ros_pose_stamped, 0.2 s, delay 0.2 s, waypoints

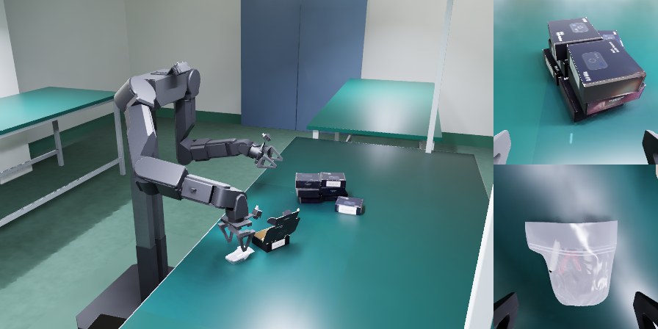R 485 -374 55, 4 -4 -100, 83 -55 6, 87. L 446 234 143, 94 0 -35, 0 -100 0, 99. Camera 998 -1660 851, -33 88 -34, 94 35 0
right_pose: {position: {x: 0.4850, y: -0.3743, z: 0.0552}, orientation: {x: 0.880, y: 0.474, z: 0.009, w: 0.028}}
right_gripper: {position: 0.0873}
left_pose: {position: {x: 0.4461, y: 0.2345, z: 0.1433}, orientation: {x: -0.821, y: -0.001, z: -0.571, w: 0.001}}
left_gripper: {position: 0.0988}

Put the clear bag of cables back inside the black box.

right_pose: {position: {x: 0.4890, y: -0.3770, z: 0.0620}, orientation: {x: 0.883, y: 0.469, z: 0.018, w: 0.033}}
